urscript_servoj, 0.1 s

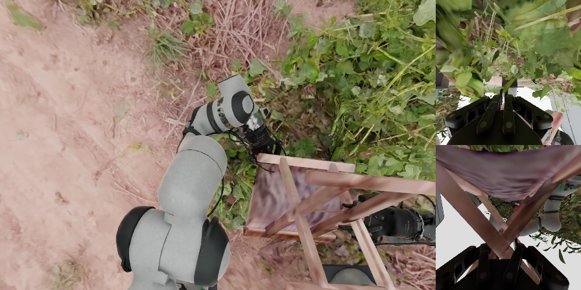R joints -18 5 -11 -159 72 74 11, 318 -164 407, 14 98 16, -99 15 -6, 53. L joints -7 60 -13 -80 -33 87 -33, 429 -30 165, -80 -46 -39, 49 -87 2, 7. Camera 487 145 1055, 3 3 -100, -1 -100 -3
servoj([-0.3226, 0.0836, -0.1877, -2.7822, 1.2633, 1.2947, 0.1906]) # right
rq_move(103) # right
servoj([-0.1265, 1.0479, -0.2223, -1.4020, -0.5825, 1.5119, -0.5758]) # left
rq_move(234) # left

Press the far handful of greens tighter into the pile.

rq_move(217) # right
servoj([-0.1205, 0.9695, -0.2196, -1.5513, -0.5867, 1.5769, -0.5526]) # left
rq_move(233) # left
